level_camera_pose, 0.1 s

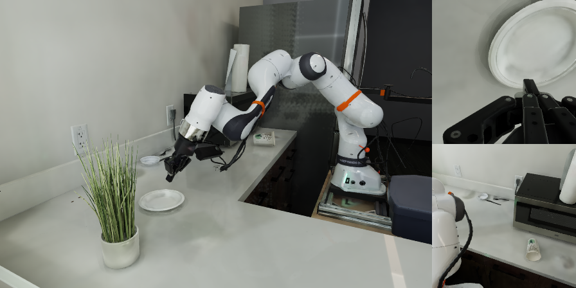R -160 367 857, -46 89 6, -47 -18 -87, 0. Camera 447, 0 27 96, 100 0 0
R460592464454589506453482413000

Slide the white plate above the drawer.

R462592460457590503452481414000
